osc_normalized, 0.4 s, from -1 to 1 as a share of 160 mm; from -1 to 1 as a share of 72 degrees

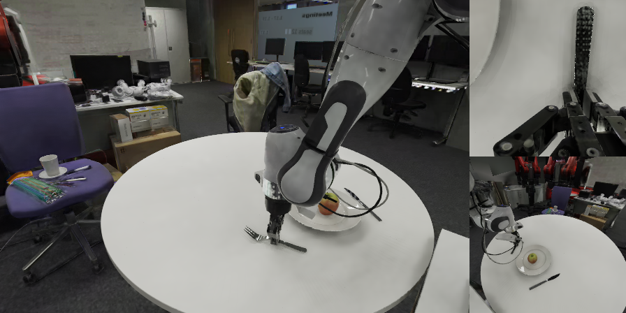R 504 58 15, 0 1 -100, -38 92 1, 12. Camera 183 556 560, 63 -65 -43, -72 -69 -1

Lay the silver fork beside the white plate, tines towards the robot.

[0.131, -0.106, 0.143, 0.000, 0.005, -0.156, 1.00]
